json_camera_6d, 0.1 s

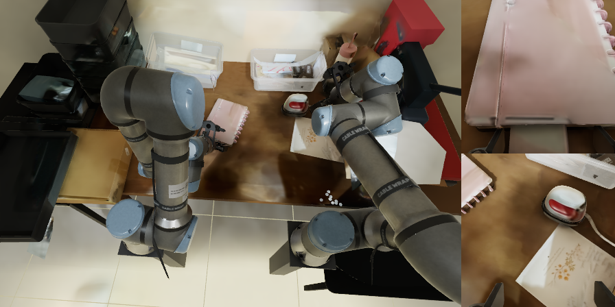R 334 -167 925, -17 13 98, 92 -34 21, 88. L -73 -49 1143, 20 -11 97, 94 30 -16, 88. Camera 978, 1 -50 -87
{"right": {"position": [0.334, -0.167, 0.925], "rotation": [-0.363, -0.930, 0.061, 0.916, -0.344, 0.205], "gripper": 0.088}, "left": {"position": [-0.073, -0.049, 1.143], "rotation": [0.277, -0.947, -0.161, 0.939, 0.302, -0.162], "gripper": 0.088}}

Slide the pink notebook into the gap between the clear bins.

{"right": {"position": [0.366, -0.169, 0.894], "rotation": [-0.254, -0.965, 0.068, 0.959, -0.242, 0.150], "gripper": 0.087}, "left": {"position": [-0.039, -0.096, 1.170], "rotation": [0.193, -0.970, -0.150, 0.972, 0.210, -0.109], "gripper": 0.087}}
